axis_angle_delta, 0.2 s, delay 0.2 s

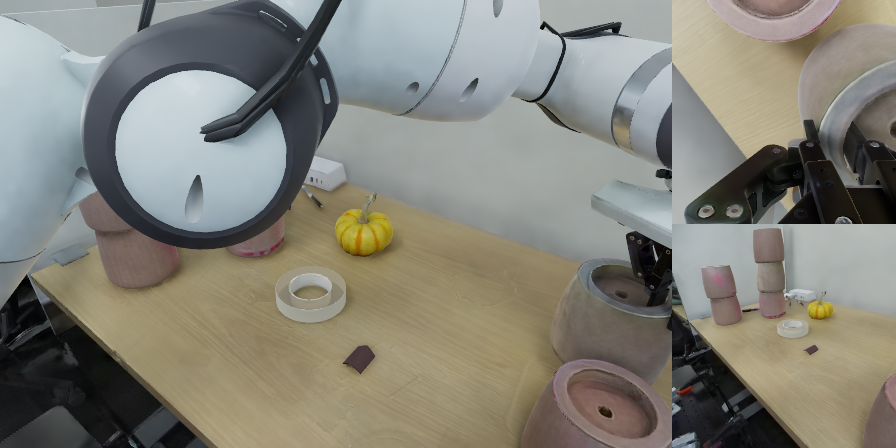R 634 -459 186, 5 -7 -100, 53 85 -3, 24. Camera 76 -368 556, 69 50 -52, 59 -81 0

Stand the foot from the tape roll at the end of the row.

position: 1.2 -1.8 -3.5; rotation: 0.79 -0.61 0.02 1.9; gripper: 0.0
